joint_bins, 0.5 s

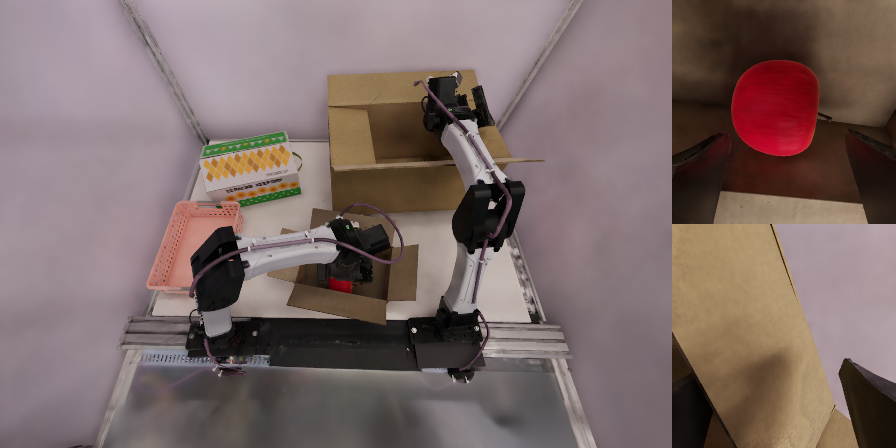R joints 4 117 114 -34 54 -23, 506 -413 281, 53 -77 -35, -32 -56 76, 86. L joints -70 109 85 -60 -11 -66, 136 -29 82, 24 1 -97, -3 -100 -2, 86. Camera -128 -5 838, 50 -1 -87, -2 -100 -1

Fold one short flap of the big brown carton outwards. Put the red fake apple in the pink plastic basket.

104 128 152 130 104 106 254 128 131 123 139 127 128 254
